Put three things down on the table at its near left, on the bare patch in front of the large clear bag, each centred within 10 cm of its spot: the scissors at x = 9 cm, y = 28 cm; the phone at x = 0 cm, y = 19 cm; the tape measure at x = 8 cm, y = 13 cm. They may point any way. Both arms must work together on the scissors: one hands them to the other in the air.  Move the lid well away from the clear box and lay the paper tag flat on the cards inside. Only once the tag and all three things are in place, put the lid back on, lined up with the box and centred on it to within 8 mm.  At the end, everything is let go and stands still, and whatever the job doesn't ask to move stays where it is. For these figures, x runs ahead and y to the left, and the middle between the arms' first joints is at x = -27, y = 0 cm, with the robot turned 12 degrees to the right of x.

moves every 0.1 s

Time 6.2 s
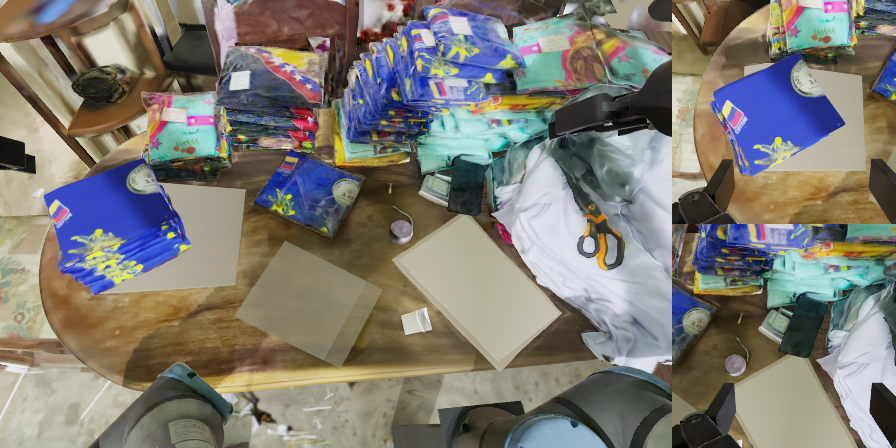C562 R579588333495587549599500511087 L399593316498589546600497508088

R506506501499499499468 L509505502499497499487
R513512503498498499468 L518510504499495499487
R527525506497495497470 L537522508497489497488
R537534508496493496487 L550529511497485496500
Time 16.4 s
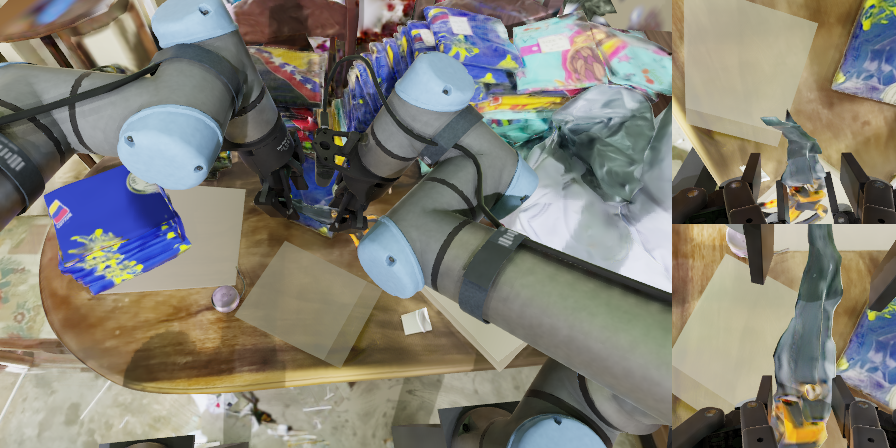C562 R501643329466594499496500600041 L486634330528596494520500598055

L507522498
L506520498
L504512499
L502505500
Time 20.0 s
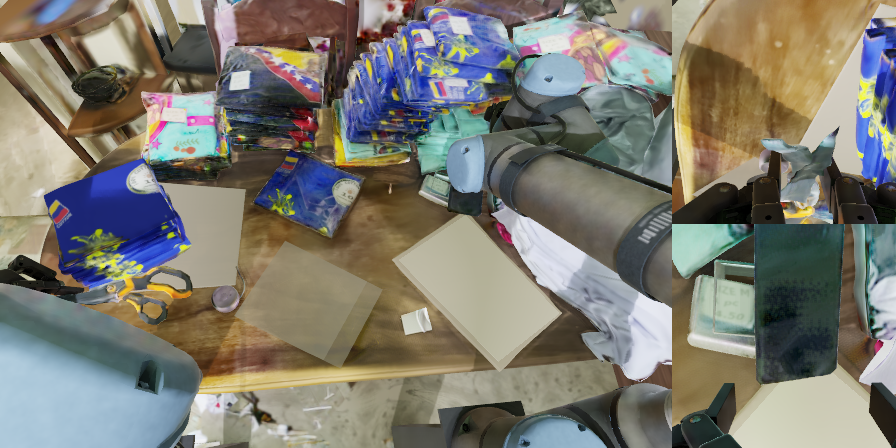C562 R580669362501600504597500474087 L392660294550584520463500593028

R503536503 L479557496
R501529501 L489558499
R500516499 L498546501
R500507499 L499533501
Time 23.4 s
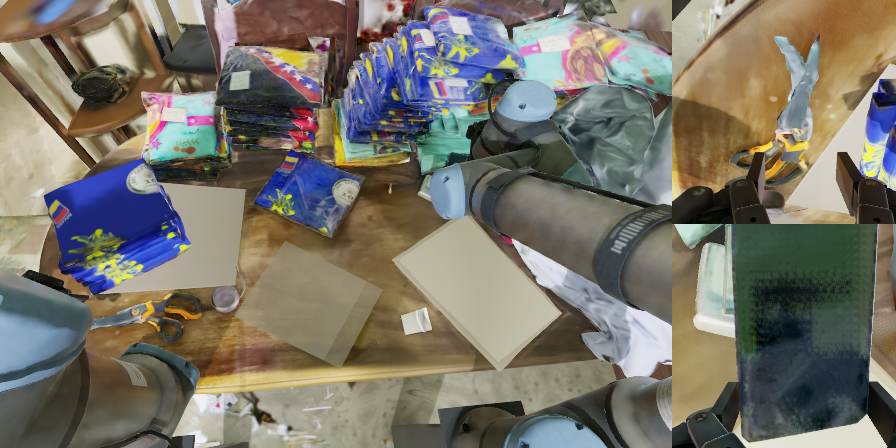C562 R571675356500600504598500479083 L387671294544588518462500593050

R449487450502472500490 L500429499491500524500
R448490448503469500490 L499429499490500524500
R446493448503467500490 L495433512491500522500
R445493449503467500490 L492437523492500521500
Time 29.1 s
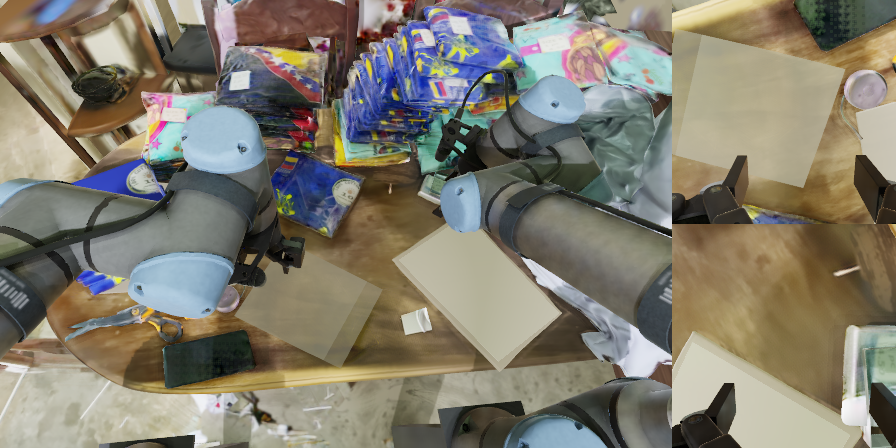C562 R561665356478597511543500590087 L475650307499600500401499516072

R545513539500507502500 L565523466500483499500
R531524533501503501500 L564523466500483500500
R526528530501502500500 L564523465500483500500
R516527522 L561521467500484500500
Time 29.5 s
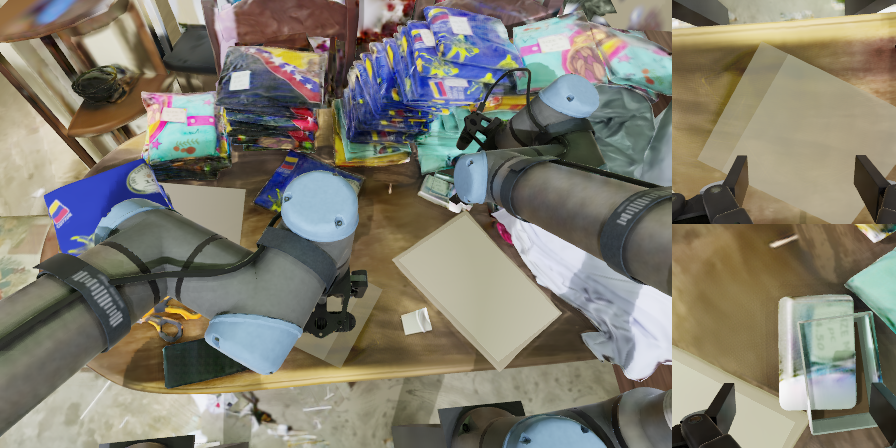C562 R573673368477597512547500588087 L499658295500600500400500495072

R512522518 L558519470500485500500
R506512509 L544514478500489500500
R503505504 L531511484500492500500
L514505493500496500500
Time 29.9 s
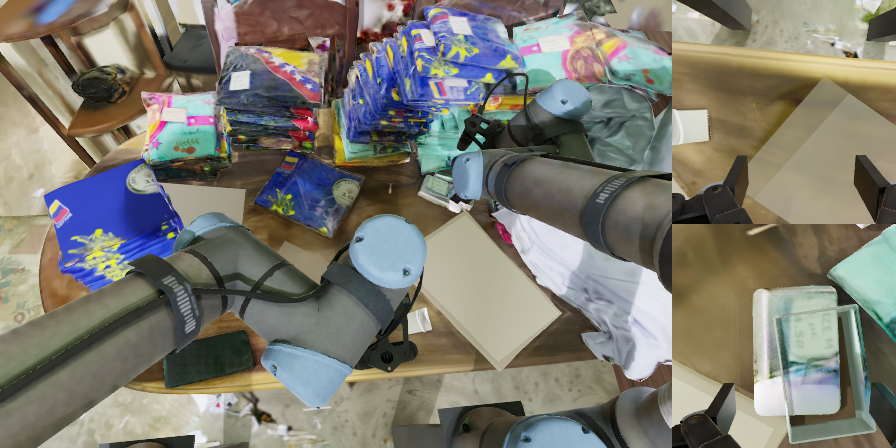C562 R575678372478597512547500588087 L514663287500600500402500481072

L506502497
hold
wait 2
R499505501500499500493
R498511500500498500493
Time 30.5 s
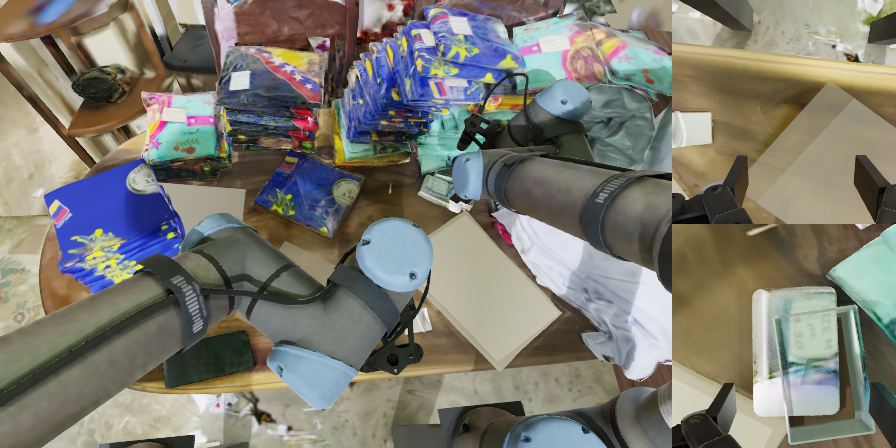C562 R575679372477597512547500588083 L515663287500600500402500480072

R498515500500498500494
R498515499
R498514499
R499513499
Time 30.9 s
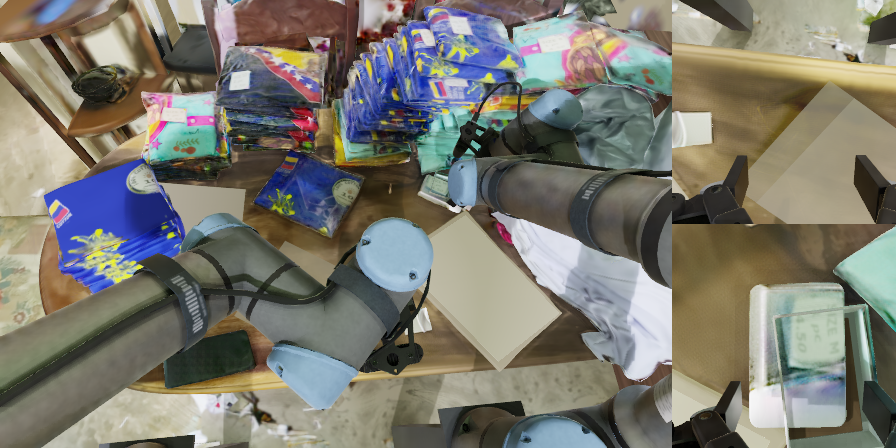C562 R575683372477597512546499589080 L515663287500600500402500480072

R499512499
R500512499
R499508499
R499504499
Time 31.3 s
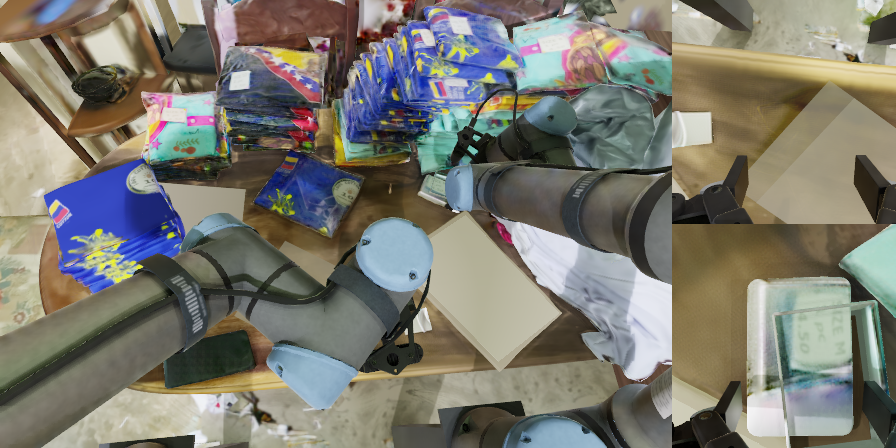C562 R575687372477597512546499589080 L515663287500600500402500480072

R499501500499500500494
R499501500499500500494
R499501500499500500475
R499500500500500500480
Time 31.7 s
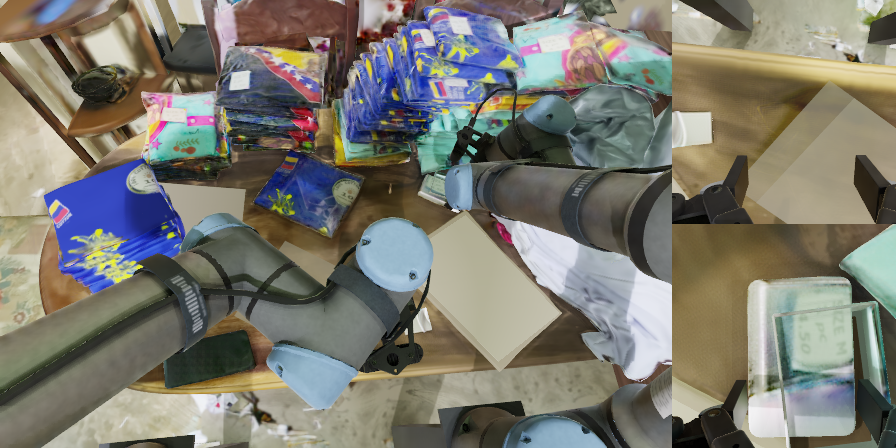C562 R574687372477597512546500589073 L515663287500600500402500480072

R499500500500500500481
R500500500500500500482
R500496499
R501492499
R501488499
R501488501
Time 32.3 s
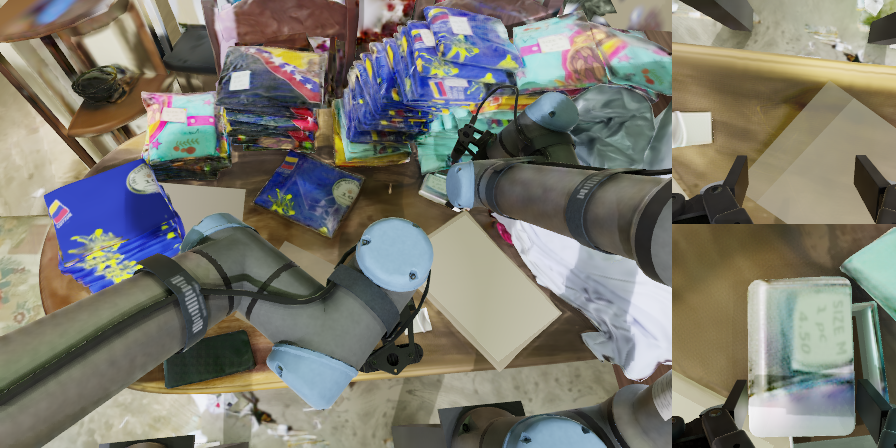C562 R574684371477597511546500589073 L515663287500600500402500480072

R501491501
R501496501
hold
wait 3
R500488501
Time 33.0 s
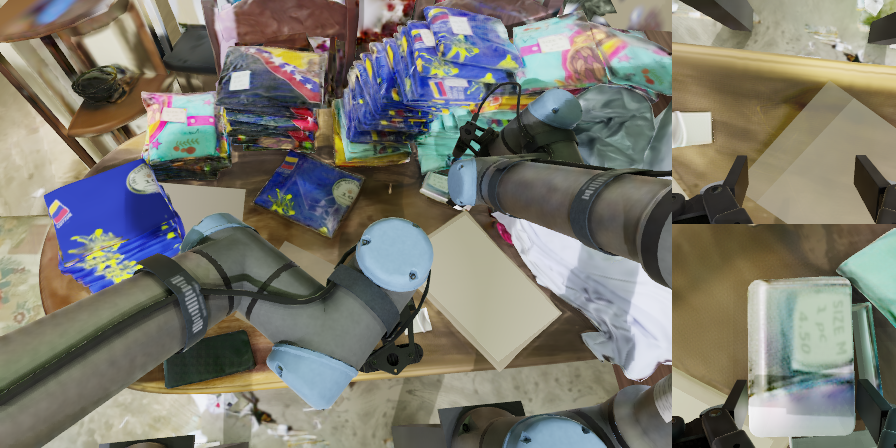C562 R575683372477597511546500589073 L515663287500600500402500480072

R500478501
R505460499
R509451497
R526445491 L507503503
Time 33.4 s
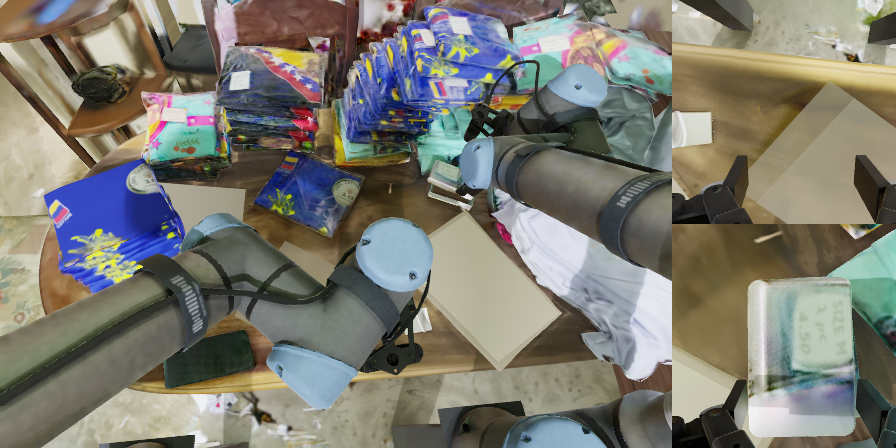C562 R577668371477597512546500589073 L515663287500600500402500480072

R540449487 L515506505
R558456481 L533514510
R564461479 L545519513
R570466476 L556525516
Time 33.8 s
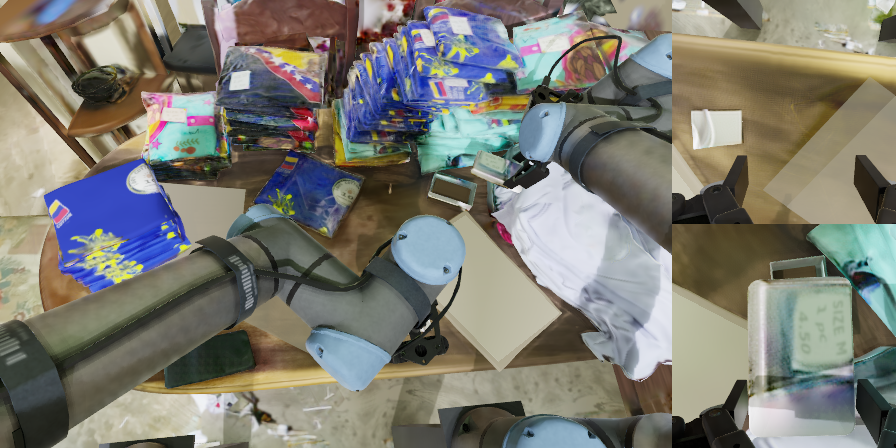C562 R598653364477597512546500589073 L527668291500600500402500480072

R570468476 L559527517
R572473475 L548530513
R572476474 L535531510
R569481474 L518532505
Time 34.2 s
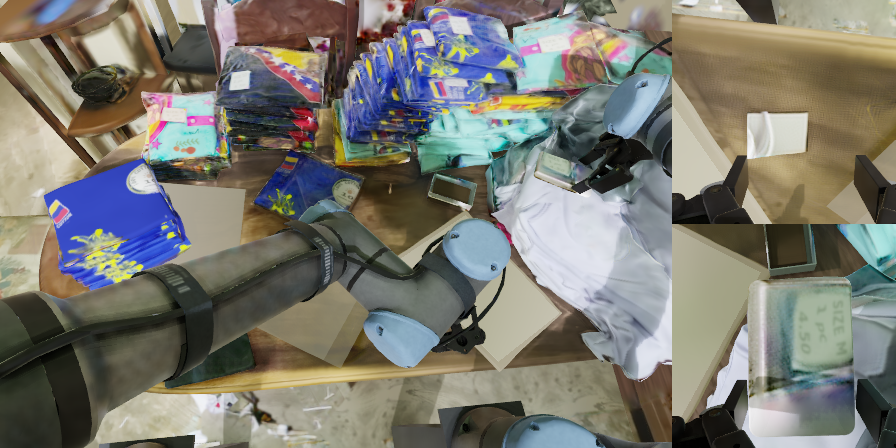C562 R624643355477597512546500589073 L543679296500600500402500480072

R564485475 L513533503
R547491481 L505530500
R533494487 L502526499
R514497494 L499515499
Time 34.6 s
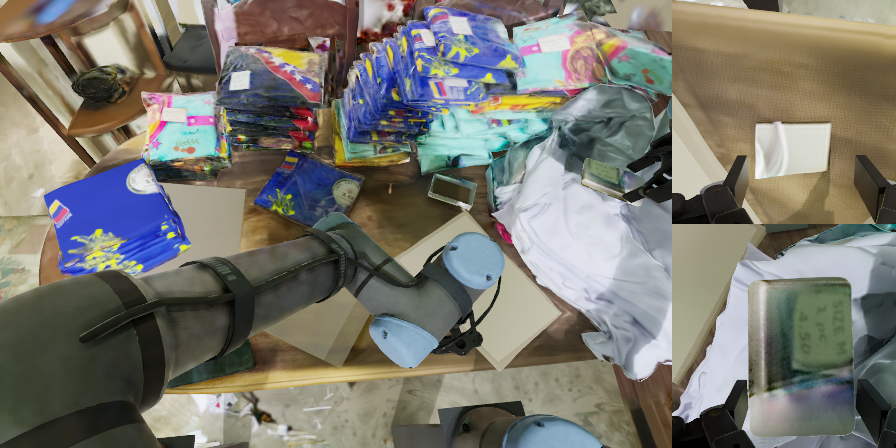C562 R641639348477597512546500589073 L546688296500600500402500480072

R506499497 L500507499
L499502499
L500502499
L500502499
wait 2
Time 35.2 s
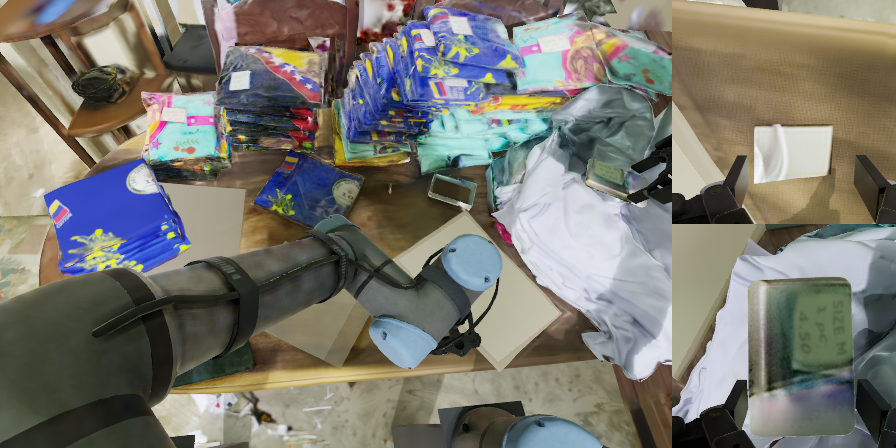C562 R641639348477597512546500589073 L545689296500600500402500480072

hold
L500506499500500500491
L501512499500500500491
L501513500500500500492
L500511500
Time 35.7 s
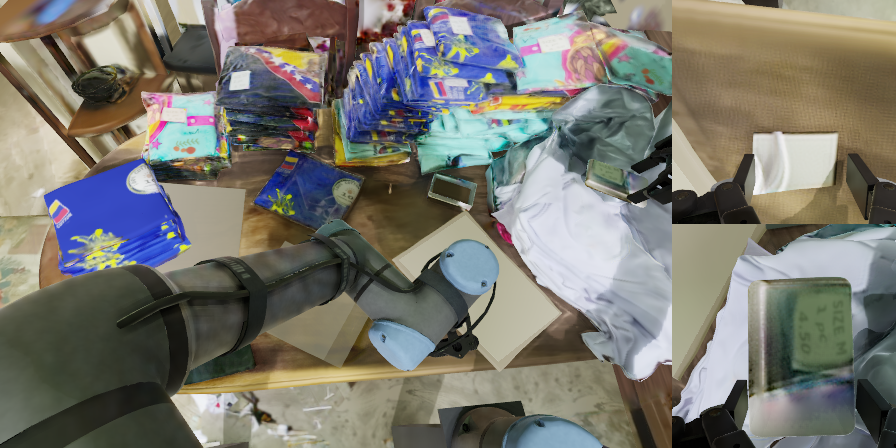C562 R641639348477597512546500589073 L546693296500600500402500480063

L500508500
L500508500
L500505500
L500502499
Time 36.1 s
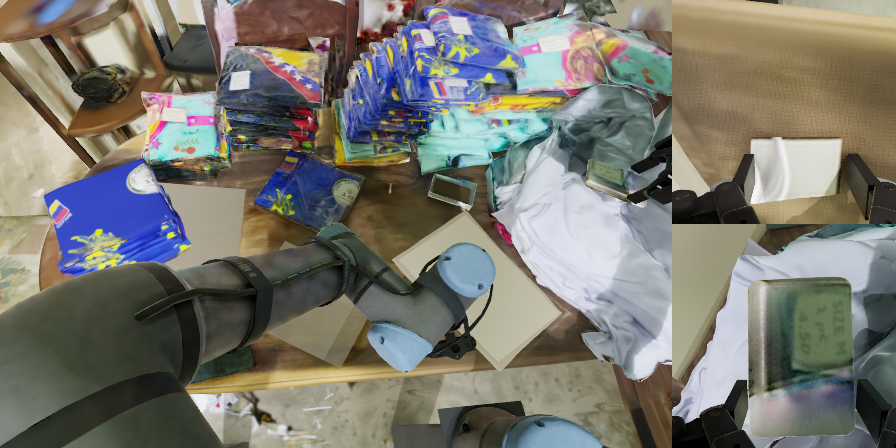C562 R641639348477597512546500589073 L546695296500600500402500480063

L500500499500500500494
L500500499500500500494
L500500499500500500491
L499501499
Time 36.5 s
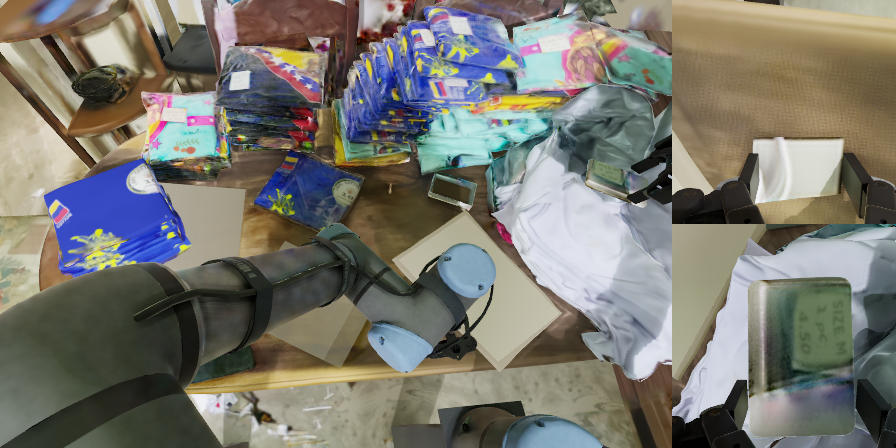C562 R641639348477597512546500589073 L546695296500600500402500480056

L499501498500500500488
L499499498500500500491
L499499499500500500491
L500500500500500500491
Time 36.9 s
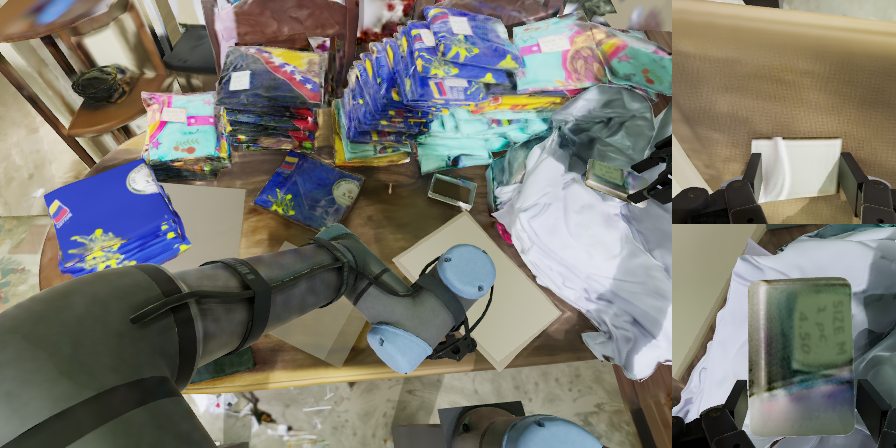C562 R641639348477597512546500589073 L546695295500600500402500480054

L500500500
hold
hold
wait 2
L499491499
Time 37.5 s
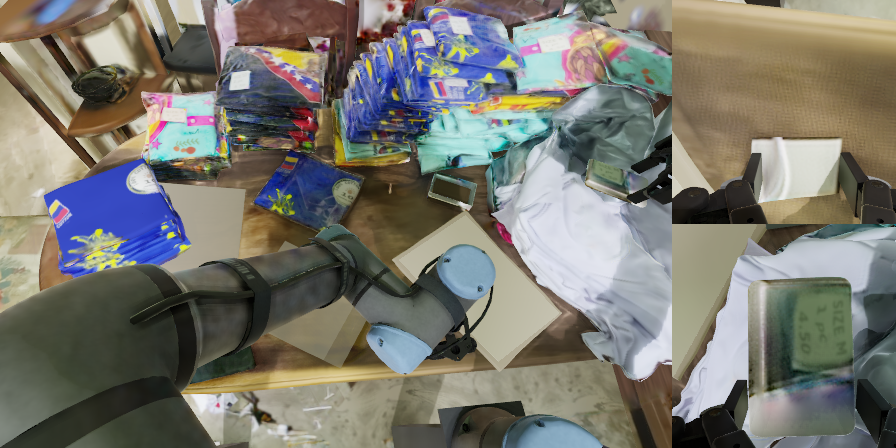C562 R641639348477597512546500589073 L546695295500600500402500480054

L499481500
L502463505
L505453510500502500490
L512457530500506500490
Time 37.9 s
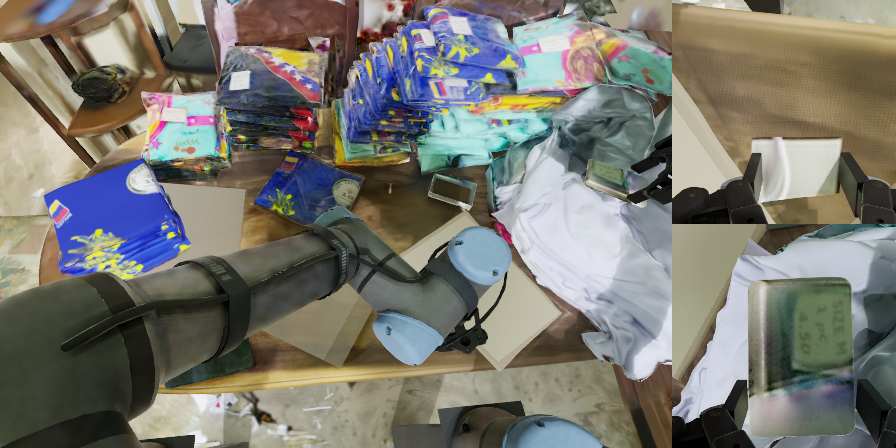C562 R641639348477597512546500589073 L547682298500600500402500482054

L517467548500510500490
L523482565500512500490
L525489569499513500490
L526496572499514501490
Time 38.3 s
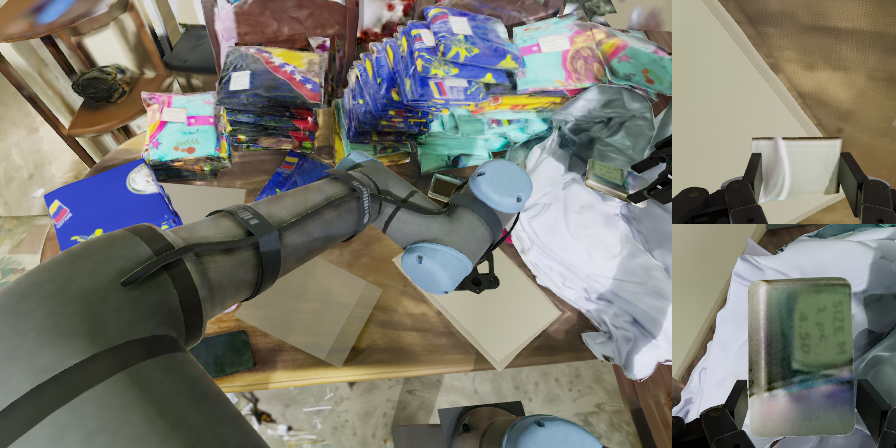C562 R641639348477597512546500589073 L555675320500600499400500497054

L526497572500514501490
L525500572500514500490
L525502572500513500490
L525504572500514500490
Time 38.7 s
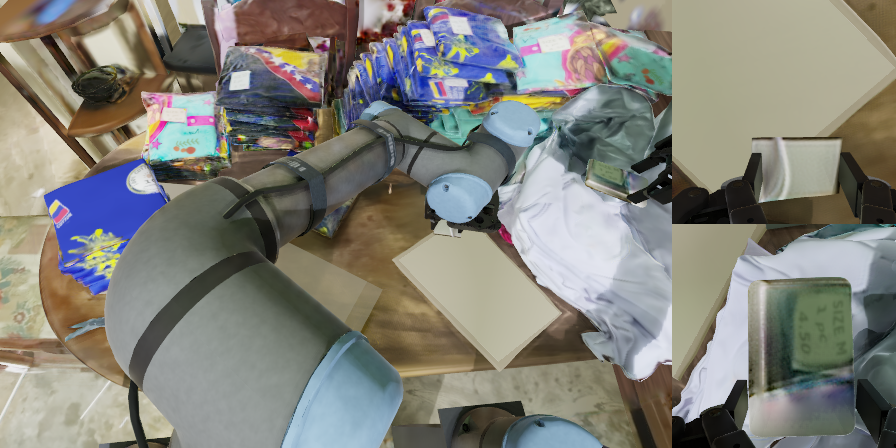C562 R641639348477597512546500589073 L565675347500600499401500515054

L526506571500514500490
L523507567500513500490
L522507561500511500490
L515505544500508500490
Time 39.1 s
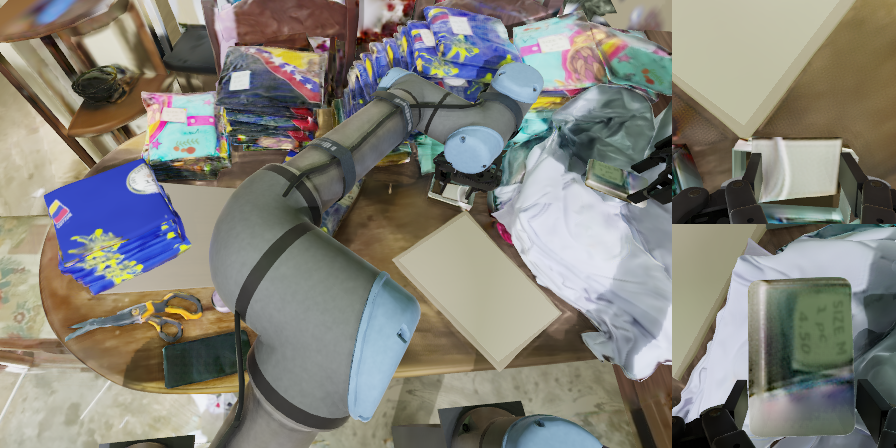C562 R641639348477597512546500589073 L574677370500600500405500530054

L510504531500506500490
L503502514499503500490
L502501507
L499500500
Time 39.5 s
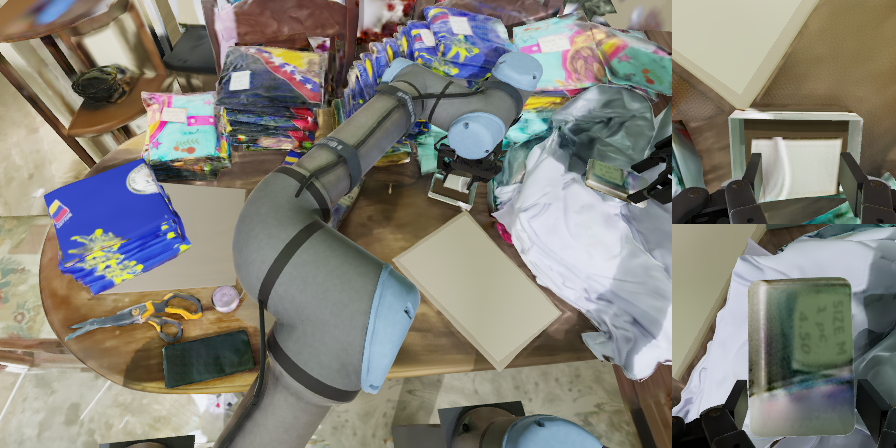C562 R641639348477597512546500589073 L575678376500600499406500534054

L500499501
hold
L500497501
hold
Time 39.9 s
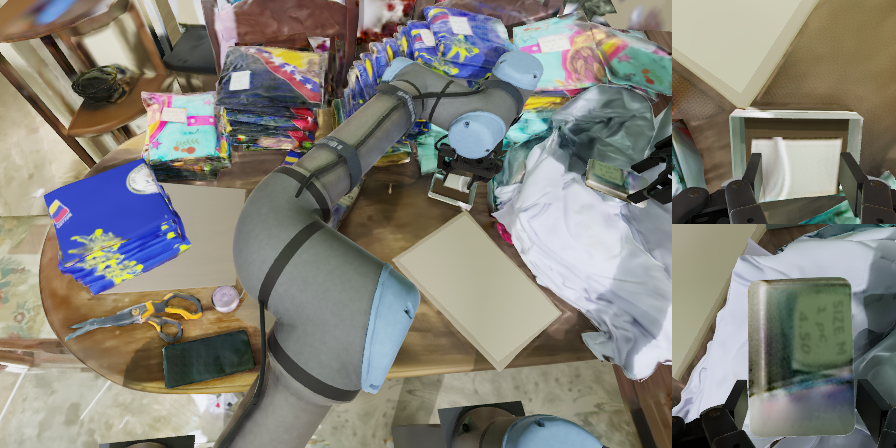C562 R641639348477597512546500589073 L575678376500600499406500534054

hold
hold
hold
L501505501501501500490
L501512502
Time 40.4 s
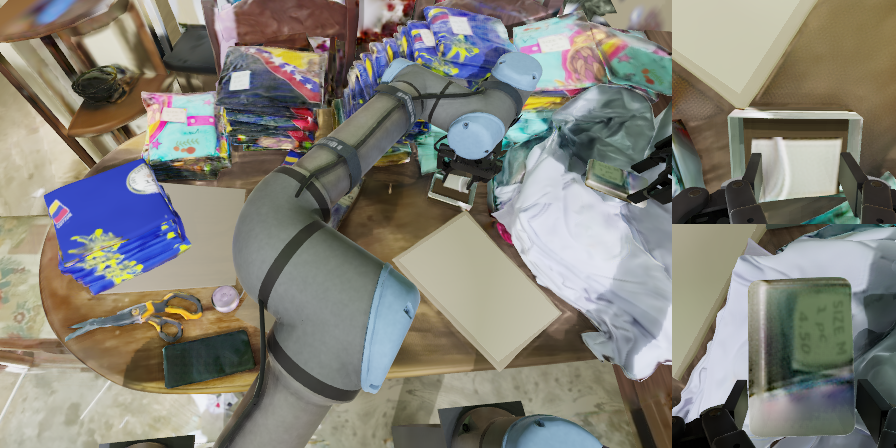C562 R641639348477597512546500589073 L575679376500600499406500534054

L501517501500502501490
L500518499
L500516499
L500515499
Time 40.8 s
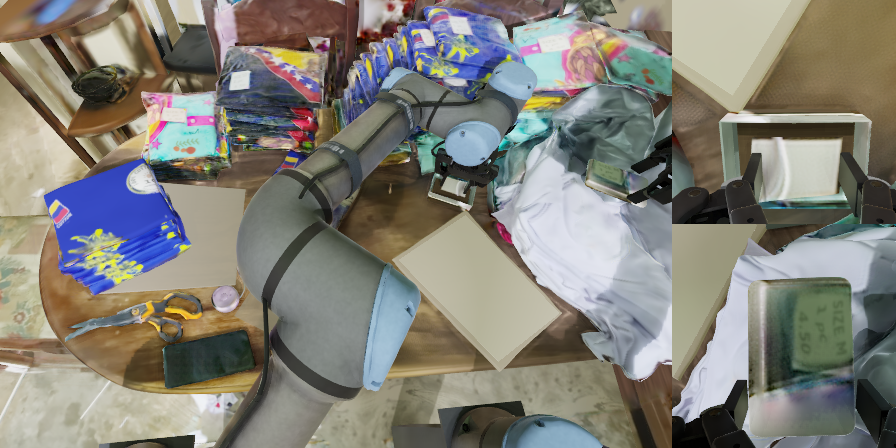C562 R641639348477597512546500589073 L576683377499600499407499536054

L500515499
L500515498
L500510499
L500506499
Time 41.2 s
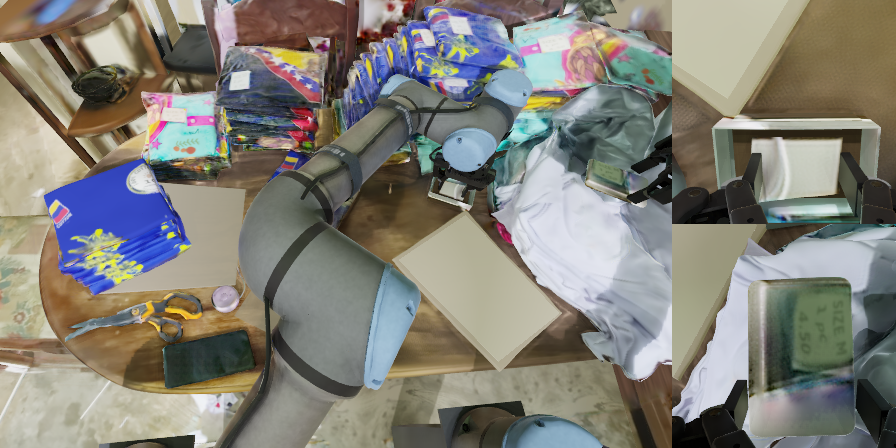C562 R641639348477597512546500589073 L576687377499600499407499536054

L500504498500500500514
L500503498500500500512
L500502498500500500512
hold
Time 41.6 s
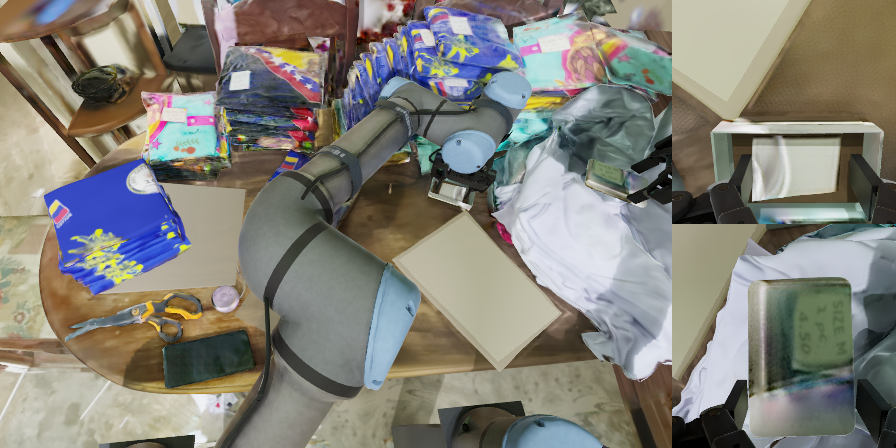C562 R641639348477597512546500589073 L576688376499600499407499536066

hold
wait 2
L500492500
L500483500
L497468499
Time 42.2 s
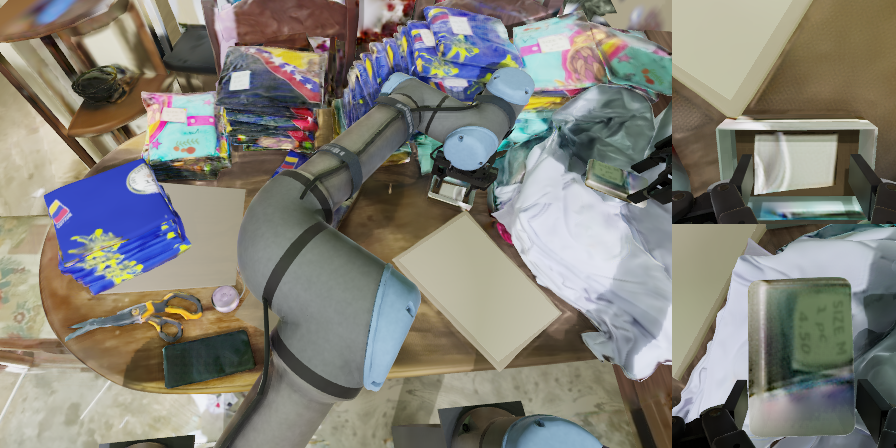C562 R641639348477597512546500589073 L575684376499600499407499536066

L494459499
R492502504500499500490 L475461492
R483505507500498500490 L458468486
R464510515500496500490 L442475479
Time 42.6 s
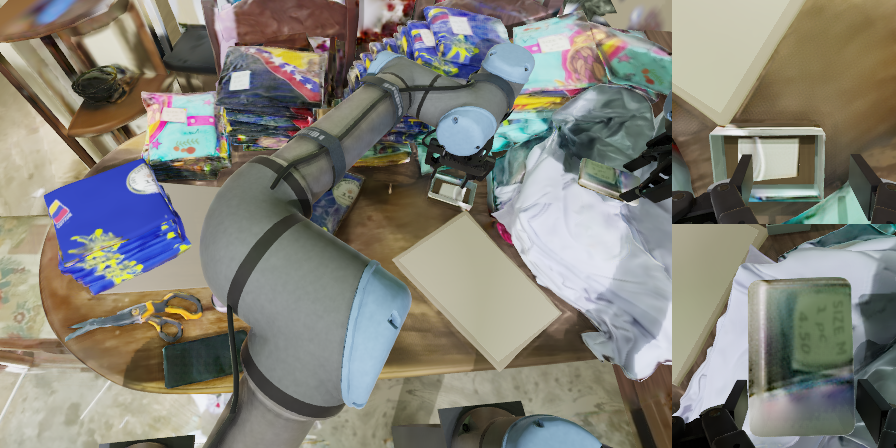C562 R637640350477597511544500590073 L565671372499600499407499536066

R451513519500494500490 L438477479
R439519525500493500490 L434480478
R436522527500493500490 L434479478
R440528528500495500490 L435479477
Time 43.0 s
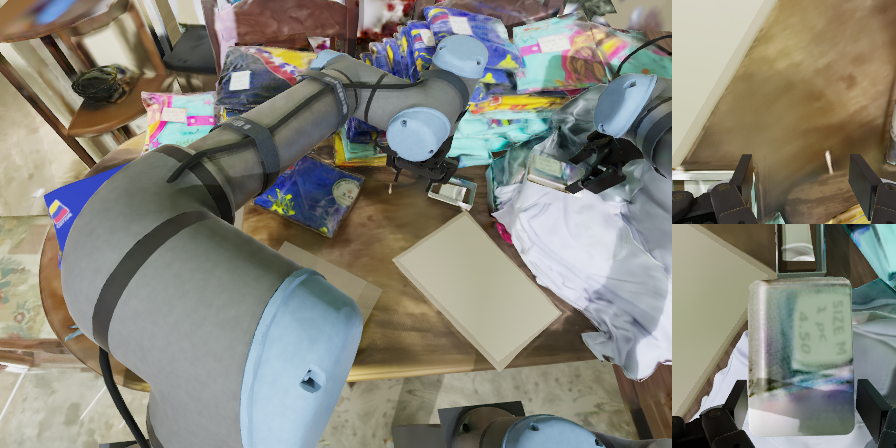C562 R616647358476597510537500593073 L542663364499600499407499536066

R445533527500496500490 L435479477
R454540526 L441482479
R457544527 L446484481
R467548521 L462488487
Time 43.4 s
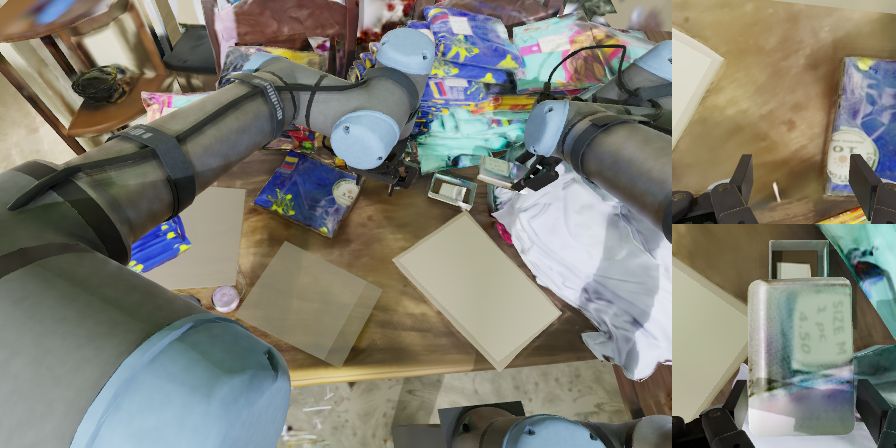C562 R598661368476597509534500594073 L521657356499600499407500536066

R474550515 L472491491
R485541507 L488497497
R491531504 L494499499
R497515501
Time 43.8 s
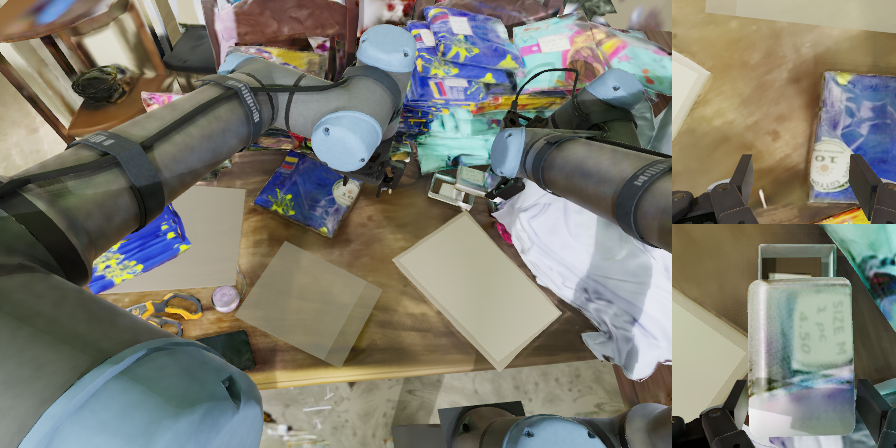C562 R593675371476597509534500594073 L516655354499600499407500536066

R499507500
hold
hold
R492505503
R484509505
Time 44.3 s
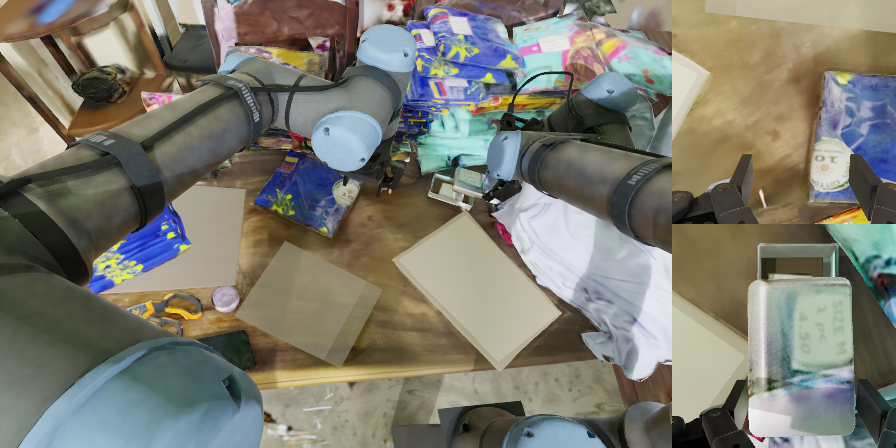C562 R591676372476597509534500594073 L516655354499600499407500536066

R475514509
R473516509
R479515507
R488513504
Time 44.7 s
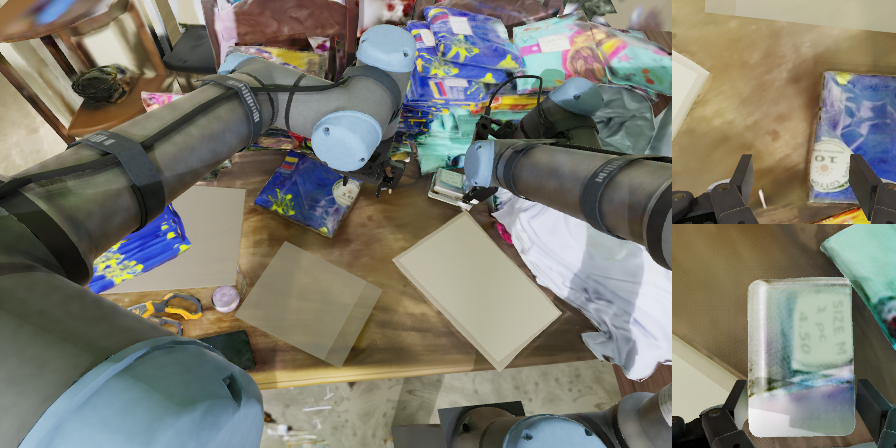C562 R583681375476597509534500594073 L516655354499600499407500536066

R496511502
R498512501
R500511500
R500512500
